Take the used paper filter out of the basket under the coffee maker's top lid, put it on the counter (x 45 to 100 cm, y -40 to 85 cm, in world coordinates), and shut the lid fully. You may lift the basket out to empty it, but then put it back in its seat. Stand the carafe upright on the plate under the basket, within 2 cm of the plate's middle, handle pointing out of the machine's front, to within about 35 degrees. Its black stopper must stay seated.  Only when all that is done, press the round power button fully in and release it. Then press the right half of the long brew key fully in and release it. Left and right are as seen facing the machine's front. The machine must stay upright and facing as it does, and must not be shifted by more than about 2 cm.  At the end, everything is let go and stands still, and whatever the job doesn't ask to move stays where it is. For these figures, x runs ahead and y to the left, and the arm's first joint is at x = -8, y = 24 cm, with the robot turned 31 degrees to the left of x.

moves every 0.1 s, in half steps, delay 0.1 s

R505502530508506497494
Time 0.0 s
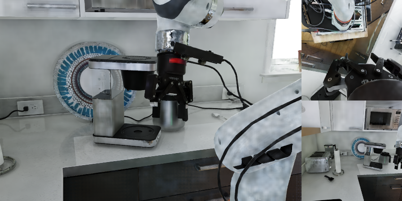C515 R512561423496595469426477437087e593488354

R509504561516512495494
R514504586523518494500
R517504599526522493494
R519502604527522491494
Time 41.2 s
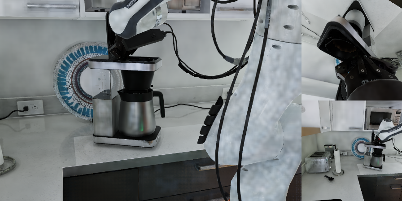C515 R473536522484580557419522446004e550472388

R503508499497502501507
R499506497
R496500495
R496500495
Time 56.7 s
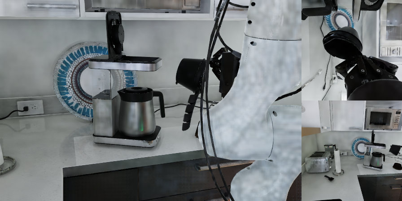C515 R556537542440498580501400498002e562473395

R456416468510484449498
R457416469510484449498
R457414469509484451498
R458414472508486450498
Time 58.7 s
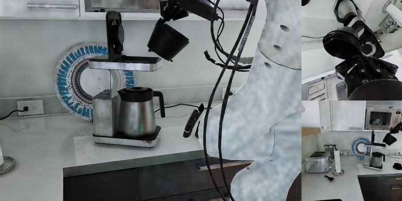C515 R508499521444563554419471450002e553474368

R417486487514488460498
R445490497510494471498
R445494510507498481498
R441498524504502484498
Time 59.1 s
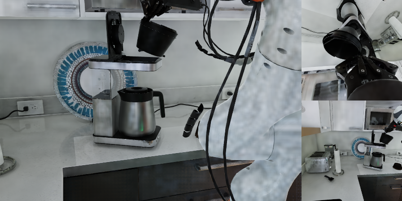C515 R493498516454570554420492441002e550474367

R440500530502504487498
R426510534503504490498
R421520536502502492498
R441518533503502495498
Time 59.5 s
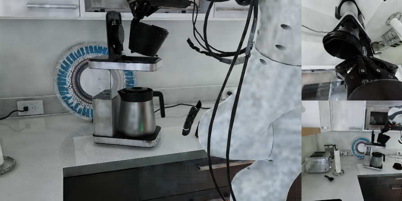C515 R483500517458573554420498441002e547474371

R457536527
R471554526
R485570521504504497498
R493584514503504495498
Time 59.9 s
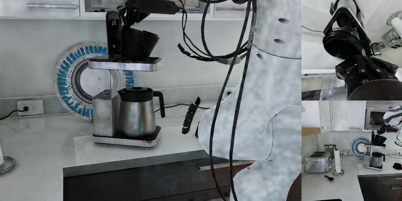C515 R476506520459574553420498440002e546473375

R498584508502504492498
R502578505503504490498
R500568504503504486498
R497560505502504483498
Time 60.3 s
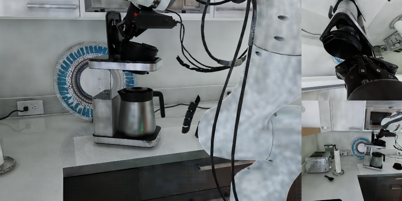C515 R475519521461576552420500440002e545473378

R497552505501504480498
R496546507502504479498
R498540508501502480498
R498538508499502479498e494500521
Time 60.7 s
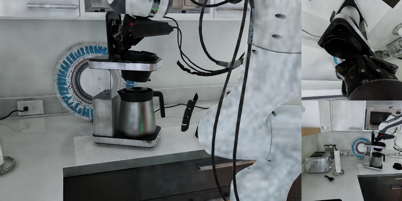C515 R474527521469580552420508441002e544473380

R497534505498502481498
R497532505497504483498
R498524504497502489498
R501520503497502492498
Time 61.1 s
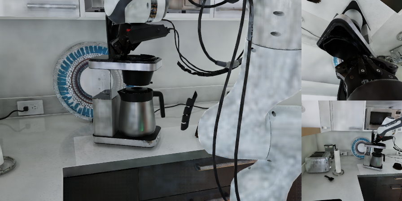C515 R473533521477582552421515440002e543473383

R502516501497502492498
R502516501497504492498
R502518501498504495498
R503520499
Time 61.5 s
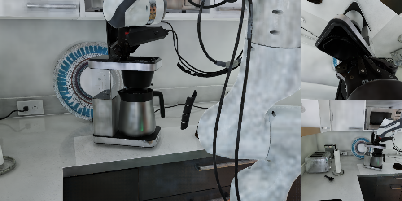C515 R473535522479583551422517440002e543473384

R503518499
R504516497
R504512497
R504510497
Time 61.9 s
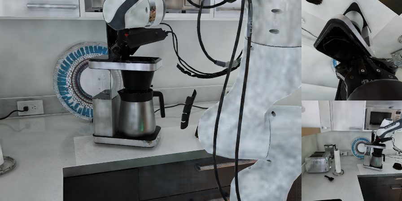C515 R473537522479584551422517440002e543473385

R504508497
R504508497
R504506497
R505506496
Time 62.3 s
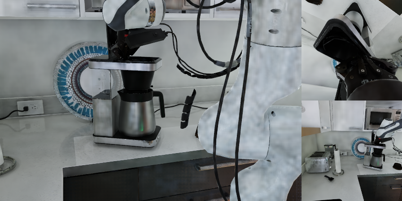C515 R473537522480584551421517441002e542473386

R505504496
R505504496
R505504496
R505504496499500497515
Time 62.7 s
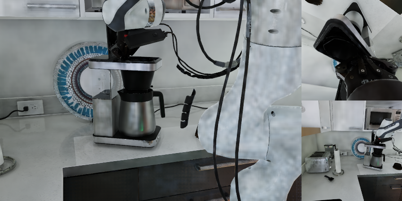C515 R473537522480584551421517441002e542473386

R505504496498500499515
R505504496498500499513
R502500496498498499505
R496500491
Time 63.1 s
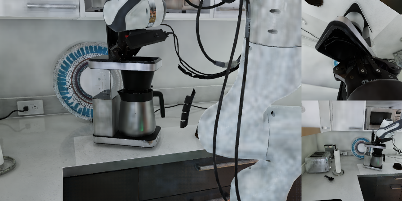C515 R474538523481584551420517442017e542473385

R496500491
R496500491
R496500491
R496500491
R496500491
R496500491
R500476491
R505450489498498499500
R504418488498506504500
R500390491497512510500
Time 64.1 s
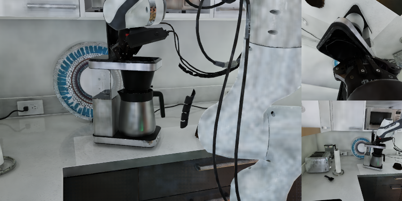C515 R475536522482584551420518442017e542473384

R494368499497524519507
R489354503494534526507
R487350509493540530509
R486348515493544532500
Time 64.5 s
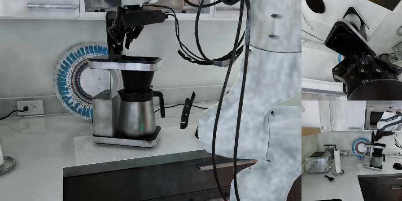C515 R474519518483585550413511452025e541473380

R486350518493546532507
R486354520491546531500
R478372525490544533506
R476390530492544534500
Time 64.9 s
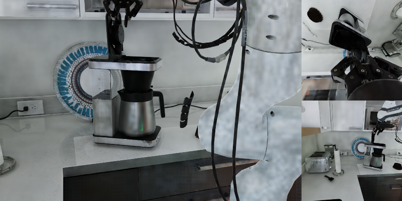C515 R472499516483584551404497473033e541474381

R472420537492544534500
R468440540492544534500
R467454539492544534500
R467458539491544536500
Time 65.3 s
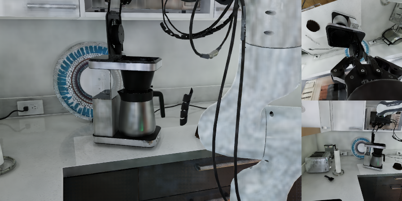C515 R467489515483584551402483495035e540474386

R474470538493538532500
R481482542494532529500
R496506543495522522500
R508524547500514518500
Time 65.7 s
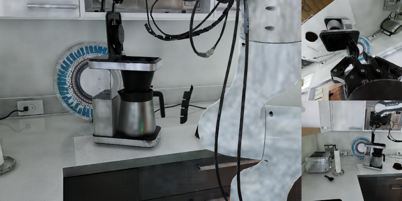C515 R462488516482584551405472513035e540474390

R533526541503508524500
R552526534509506531500
R584516520513504540500
R604508508518506543500e516502385
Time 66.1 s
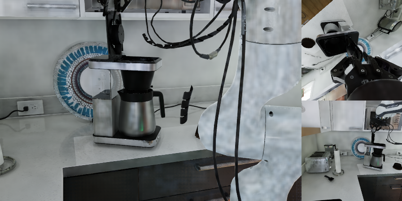C515 R463495519474583548410461518035e541474387

R587498502518506531500
R588506495518508534500
R581514494518506539500
R571516498517504533500
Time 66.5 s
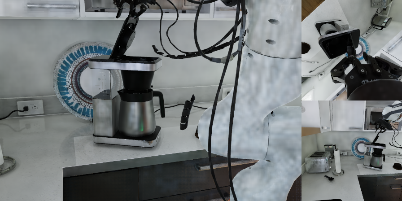C515 R475497518460575552419444518035e543474375

R577528499515504532500
R577536499516504535500
R570532500515504532500
R572544501514506534500
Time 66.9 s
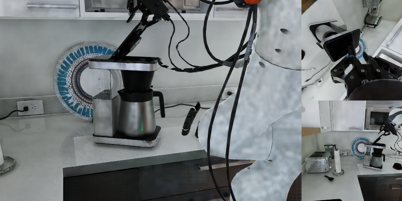C515 R483501516448566554429432515035e547475367

R572550501515506537500
R562548502515506532500
R562558502515508532500
R559564503514508534500
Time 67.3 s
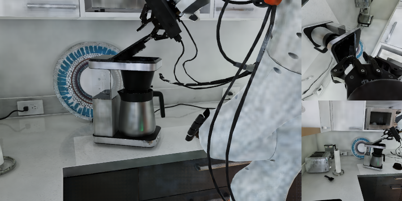C515 R492511514436551557445418512035e554475363

R552558504512508529500
R553562502510508528500
R551556501510508525500
R544544502509508518500
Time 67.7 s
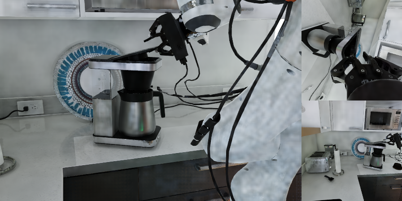C515 R498521513428537559460409509035e560475362

R546528494505506512500
R545512487505504507500
R544502484504504505500
R542496483505504503500
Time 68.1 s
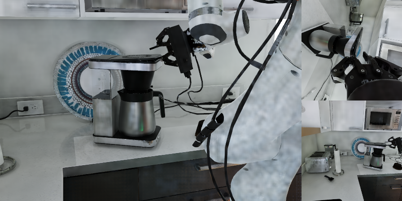C515 R502526511427531560467406508035e563476362

R539496486504504502500
R537498490
R536500491
R537504494
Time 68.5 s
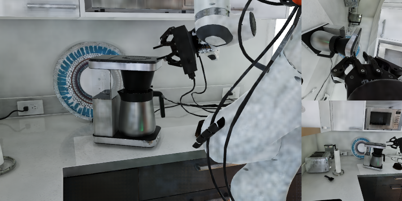C515 R505525508426528561469405507035e565477358

R537504494
R535504498
R532504503e511504492
R529504506e510502498
